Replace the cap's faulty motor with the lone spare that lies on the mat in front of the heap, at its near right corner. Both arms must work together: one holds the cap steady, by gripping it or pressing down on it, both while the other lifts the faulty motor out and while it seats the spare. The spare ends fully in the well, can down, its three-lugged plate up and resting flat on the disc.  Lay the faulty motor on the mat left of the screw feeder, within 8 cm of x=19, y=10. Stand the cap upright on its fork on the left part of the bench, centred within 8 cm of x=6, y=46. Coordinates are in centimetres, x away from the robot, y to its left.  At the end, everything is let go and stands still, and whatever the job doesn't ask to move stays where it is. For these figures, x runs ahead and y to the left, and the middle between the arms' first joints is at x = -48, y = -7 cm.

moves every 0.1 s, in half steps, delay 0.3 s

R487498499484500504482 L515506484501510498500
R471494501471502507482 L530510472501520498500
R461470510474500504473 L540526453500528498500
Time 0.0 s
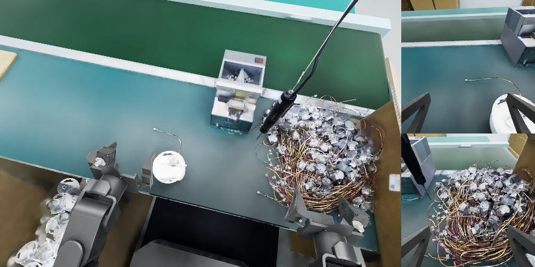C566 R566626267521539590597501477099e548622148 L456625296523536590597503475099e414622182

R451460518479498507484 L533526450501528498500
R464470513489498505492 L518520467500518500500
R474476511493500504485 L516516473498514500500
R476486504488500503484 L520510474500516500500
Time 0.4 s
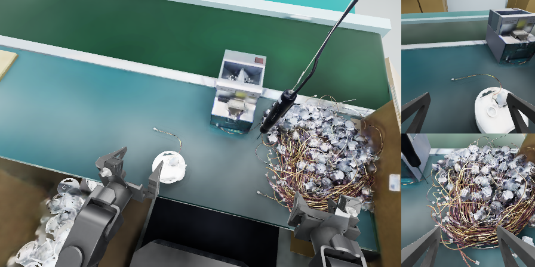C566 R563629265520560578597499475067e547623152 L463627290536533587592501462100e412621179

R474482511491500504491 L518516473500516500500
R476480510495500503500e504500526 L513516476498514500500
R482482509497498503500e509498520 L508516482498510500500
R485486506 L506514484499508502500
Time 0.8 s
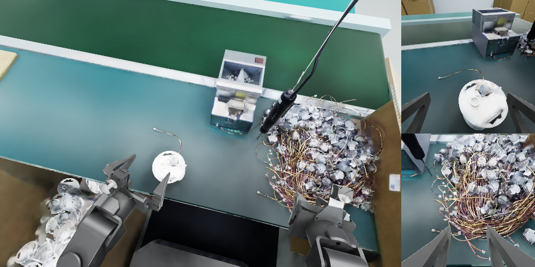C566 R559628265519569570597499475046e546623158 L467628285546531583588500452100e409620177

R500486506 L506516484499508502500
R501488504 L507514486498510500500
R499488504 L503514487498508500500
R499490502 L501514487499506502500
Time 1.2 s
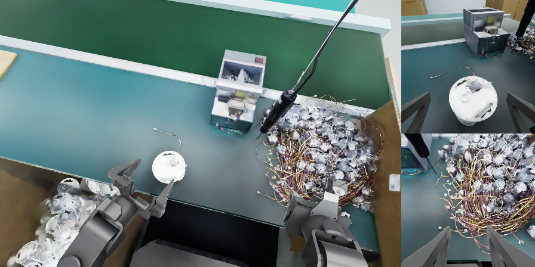C566 R557627266517572567597500475046e546623161 L470630282551530581585500447100e407619176

R499494502 L500512490497504503500
Re510498500 L498510492
L495508495
L495508497
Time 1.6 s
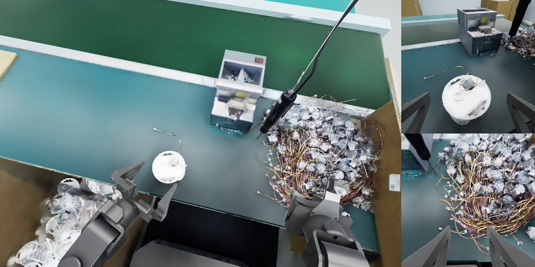C566 R557626266518572568597500475046e546623161 L472630280554529579583499444100e406619176

L495508497
L495508497
L497506497
L499504496
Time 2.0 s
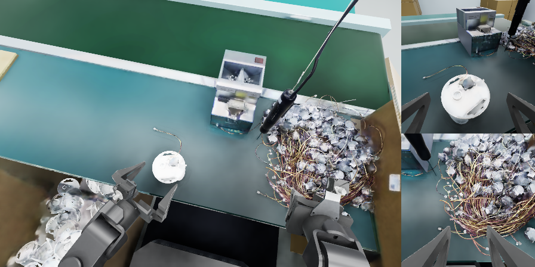C566 R557625266518571568597499475046e547623161 L472631280554530579582499443100e405619176

hold
hold
hold
hold
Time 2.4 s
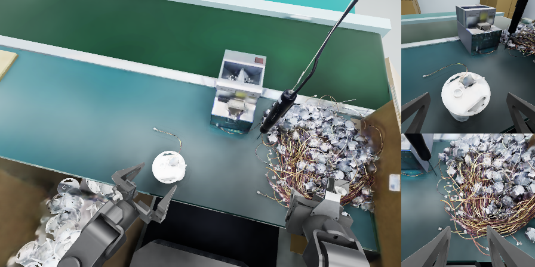C566 R557625266518571568597499475046e547623161 L471631280554531578582500443100e405619176

L501522506
L503544514
L506558523
L509550529
L512520530
L517502533
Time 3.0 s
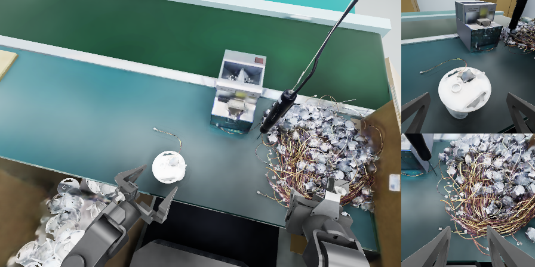C566 R557625266518571568597499475046e547623161 L472638280555531577582498443100e405619176

L520496532
L525492535
L521488526
L518488522
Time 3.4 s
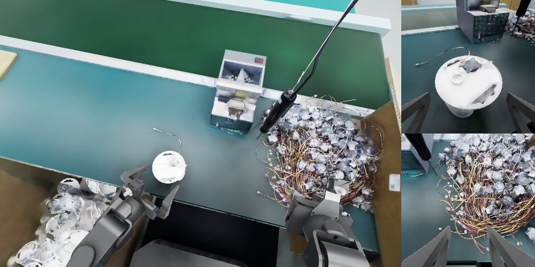C566 R557625266518571568597499475046e547623161 L472644283554533577582499443100e406619180

L518488522
L521486528
L523484527
L521486526
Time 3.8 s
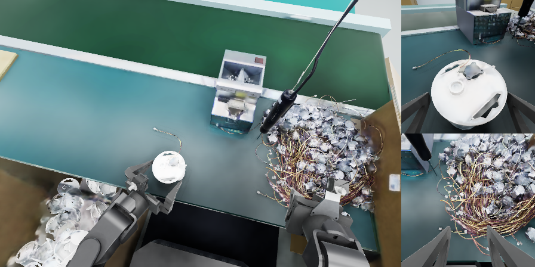C566 R557625266518571568597499475046e547623161 L474645286555533577582499443100e407620183

L518488522
L515488517
L512488514
L511486512
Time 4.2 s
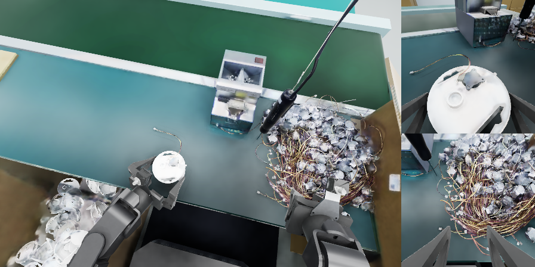C566 R557625266518571568597499475046e547623162 L476644288555533577582499442100e409620185

L511486512
L509488510
L504492507
hold
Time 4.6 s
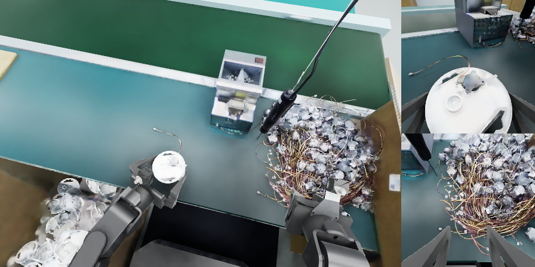C566 R557625266518571568597499475046e547623162 L477644289555532577582499442100e410621186

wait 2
L500500500500498500494
L500500500500498500494
L502500500500500500488
L498500499500500500488
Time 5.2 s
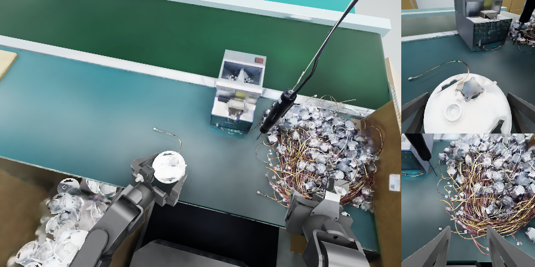C566 R557625266518571568597499475046e547623162 L477643290555531578582499443098e411621187

L498500500500500500488
L498500500500500500494
L498500500500500500494
L498500500500500500494
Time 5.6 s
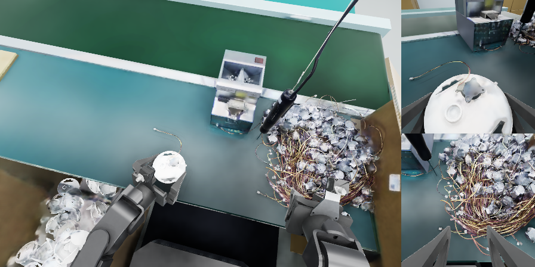C566 R557625266518571568597499475046e547623162 L478643290554531578582499443090e411621187

L498500500500500500504
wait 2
R473500509502486501500 L500486500500506500500
R448500515502472501500 L502472500500512500500
R436504518502466500500 L500474502502526500500
R443506520501464498500 L500474506506534499500
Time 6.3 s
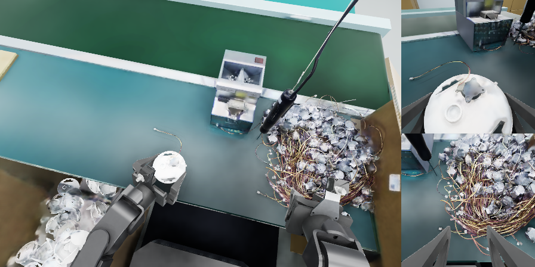C566 R556625266516571568597500477046e548623162 L478643290555532577582499443090e410621187

R441510519500462498500 L493486512505534503500
R441514519500462498500 L494500508500534502500
R439516519500464500500 L497504503500536502500
R439518521500464500500 L494504508500534502500
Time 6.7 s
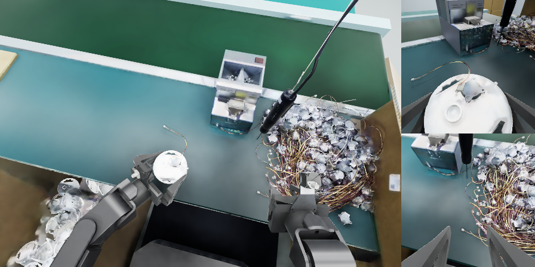C566 R542624271497568573600502502046e550622164 L479639289569530565569499428090e404618193

R439518521500462498500 L492504510499534502500
R443520520498464499500 L494504508499534502500
R443520520498464499500 L494504510500534502500
R441520521500464498500 L492504510499534502500
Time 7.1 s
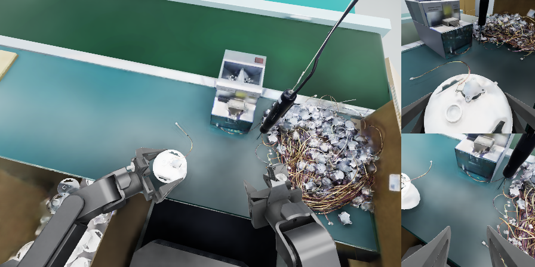C566 R527623275476566571595503530046e555621169 L480639288584530545547499412090e396612206

R441520521500464498500 L492508510499534504500
R443522520498464499500 L490510511501532504500
R445524520498464499500 L490510509499532504500
R445524520498464499500 L492510508499534504500
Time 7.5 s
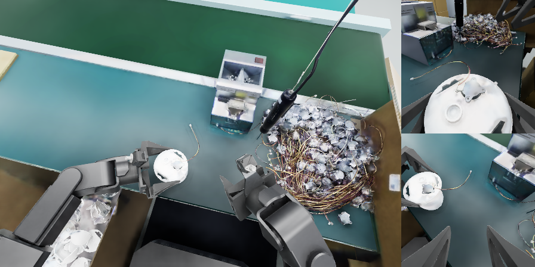C566 R513623279457564564583502555046e559618179 L481638288594529520521499402090e393605220

R445528520498464499500 L491510513499530504500
R445528520498464499500 L493510512499526504500
R447532518496474499500 L491520506499516504500
R449530517496484499500 L493524504497506503500
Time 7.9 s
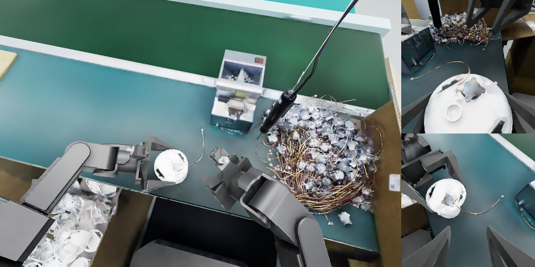C566 R500624283441562551565500576046e561614191 L481639287596529496495500400090e395598234

R454530507496488501500 L494526500
R467528506496490499500 L498520500499502502500
R483522506497494497500 L501508504
R485518506498496499500 L503506503
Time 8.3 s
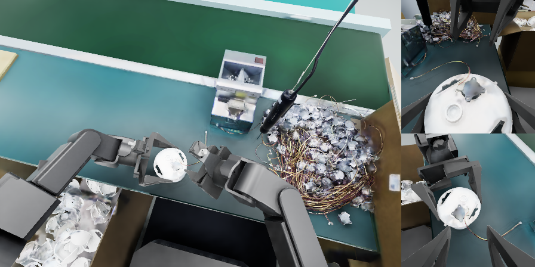C566 R490627286432561540551500586046e560610201 L480642288594530486485499401090e398592243

R483518504498494499500 L502506501
R482520502498494499500 L502504500
R483518504 L502504500
R484518502498496499500 L504504499
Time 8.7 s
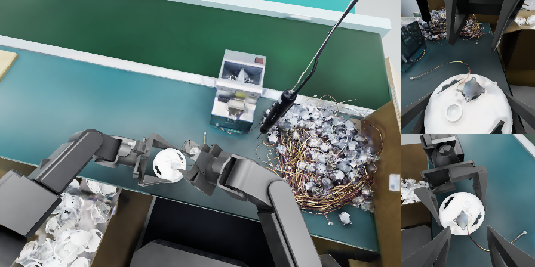C566 R486630287430561537546500589046e558608204 L479643289594530485484499401090e399591244

R484518502498494499500 L504504499
R487514505 L502504500e500492506
R493512504 Le500492506
R494512500 L498504499
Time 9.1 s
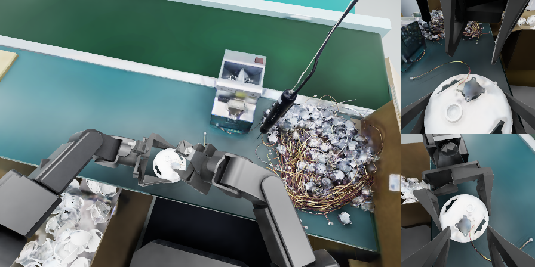C566 R483631288429561534543500590046e557607206 L479643289594530485484499401090e399591244

R496510499 L495502497
R496510499 L495504497
R496508499 L498504499
R496508499 L497502497
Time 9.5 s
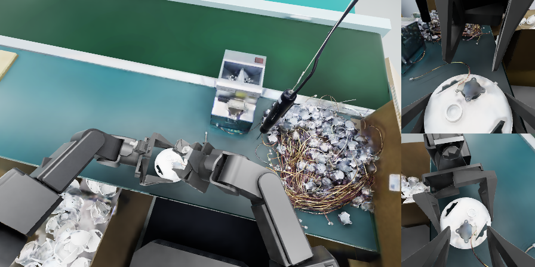C566 R482632288428561533542500591046e556607208 L480643289594530485484500401090e399590245

R498506499 L497504497
R500506498
R500504498
hold
hold
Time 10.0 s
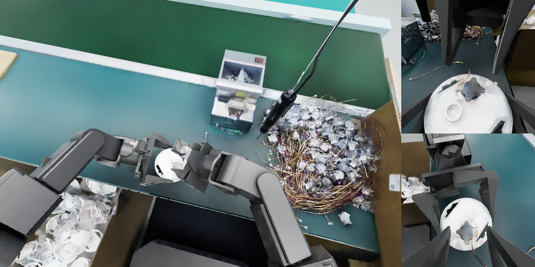C566 R482632288429562533542500591046e556607208 L480643289594530485484499401090e399590245

R496514499
R492522500
R491526498
R491522498
R495516497
R497514497
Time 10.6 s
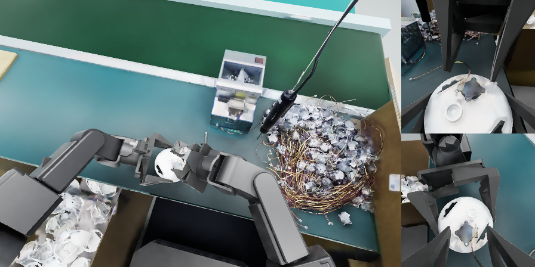C566 R481635289429562533542499591047e555607208 L480643289594530485484500401090e399590245

R496514499500502500500
R496518499
R493520496
R495518495
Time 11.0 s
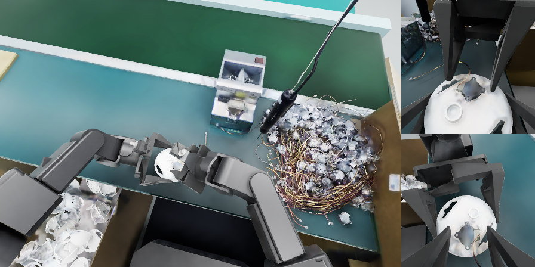C566 R480637289429562534542499591047e555607208 L480643289594530485484500401090e399590245

R497512495e507496502
R499506496e509496502
R502508493
R507506496
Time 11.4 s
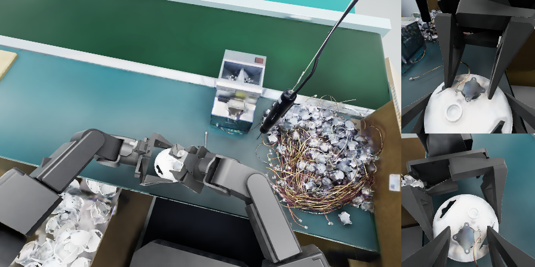C566 R479639289429562534543499590047e554607209 L480643289594530485484500401090e399590245

R507506496
R508506498
R508506498
R508506498
R508504500
R506504500
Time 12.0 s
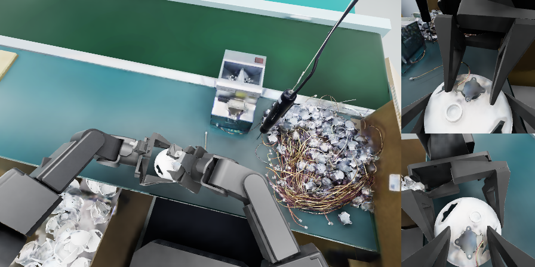C566 R478639289429561534543499590047e554606209 L480643289594530485484500401090e399590245

R506504500
R506504500
R506504500
R506504500
R506504500
R506504500500502498494
R504504499498502499494
R504502499500500500488
R505502503500502500488
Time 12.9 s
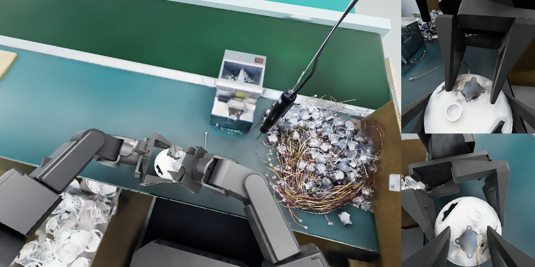C566 R478640289428561534542500591046e554606209 L480643289594530485484500401090e399590245

R504502501500502500488
R500502500500500498488
R500502500500500500494
R500502500500500500494
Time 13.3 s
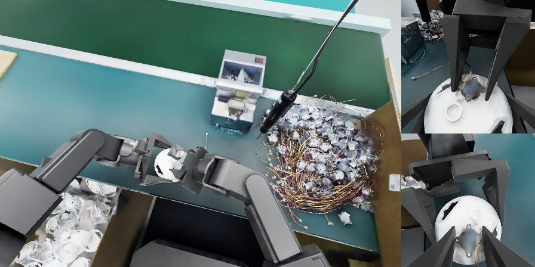C566 R479640289428561534543500591034e555606209 L480643289594530485484500401090e399590245

R500502500500500500494
R500502500500500500504
hold
hold
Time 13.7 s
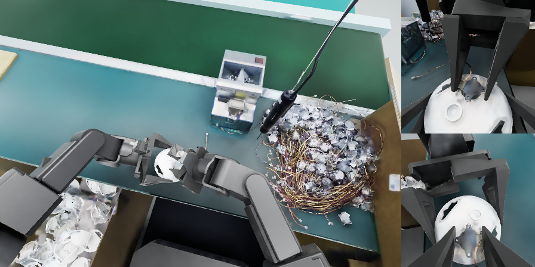C566 R479640289428561534542500591033e555606209 L480643289594530485484500401090e399590245

R500486500
R500472500
R500456494
R502442491
R525446483506496507500 L494500508
R548452478508490508500 L489504513503496503500
R545462481510490506500 L478512518503492505500
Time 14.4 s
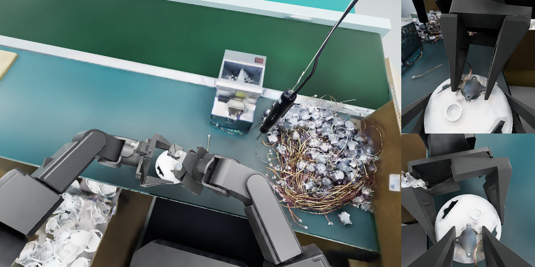C566 R480639287431566532543502590033e555606209 L481642287594529483482499402090e400590245

R551480481509490504500 L459518527502490508500
R566504475504490501500 L454512530501488506500
R548506486 L477504514501494504500
R512512497501498506500 L502502500
